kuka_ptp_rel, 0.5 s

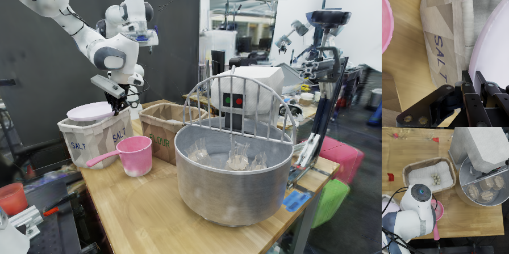R joints 12 10 21 -124 31 132 -20, 424 370 235, -21 38 -90, -45 78 44, 11. Camera 218 -506 508, 54 74 -40, 80 -60 -4

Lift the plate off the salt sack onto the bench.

PTP_REL {A1 0.23, A2 -1.30, A3 -0.27, A4 0.61, A5 -0.18, A6 -1.64, A7 0.85}
GRIP(0.0)
